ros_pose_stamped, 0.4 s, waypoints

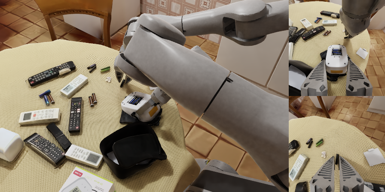R 710 -65 25, 34 -9 -94, -80 -55 -24, 17. L 527 -7 63, 50 5 -86, 10 -99 0, 92. Camera 90 507 865, 44 -50 -75, -75 -66 0
right_pose: {position: {x: 0.7101, y: -0.0652, z: 0.0246}, orientation: {x: -0.863, y: 0.473, z: -0.172, w: 0.044}}
right_gripper: {position: 0.0173}
left_pose: {position: {x: 0.5273, y: -0.0071, z: 0.0634}, orientation: {x: -0.964, y: -0.048, z: -0.260, w: 0.015}}
left_gripper: {position: 0.0924}

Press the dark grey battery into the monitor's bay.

right_pose: {position: {x: 0.7103, y: -0.0624, z: 0.0186}, orientation: {x: -0.864, y: 0.472, z: -0.171, w: 0.044}}
right_gripper: {position: 0.0180}
left_pose: {position: {x: 0.5269, y: -0.0076, z: 0.0626}, orientation: {x: -0.964, y: -0.049, z: -0.259, w: 0.016}}
left_gripper: {position: 0.0526}
